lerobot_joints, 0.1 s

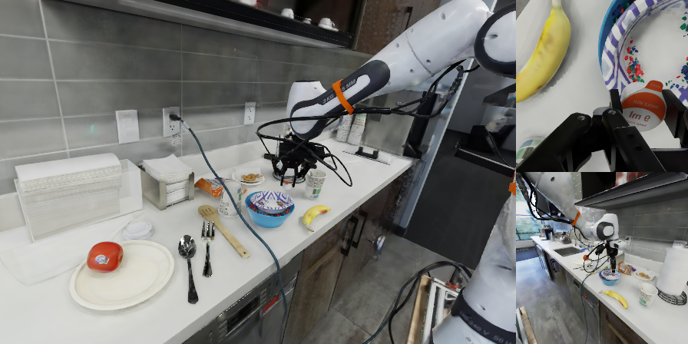R joints -3 10 -7 -121 -4 136 45, 575 -114 142, 4 -8 -100, 80 60 -1, 37. Camera 189 635 535, 52 -75 -40, -79 -60 11
{"j1.pos": -3.2, "j2.pos": 10.1, "j3.pos": -6.9, "j4.pos": -121.4, "j5.pos": -3.9, "j6.pos": 136.2, "j7.pos": 44.7, "grip.pos": 42}

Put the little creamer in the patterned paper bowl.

{"j1.pos": -1.1, "j2.pos": 14.8, "j3.pos": -5.8, "j4.pos": -118.8, "j5.pos": -4.4, "j6.pos": 139.1, "j7.pos": 48.6, "grip.pos": 0}
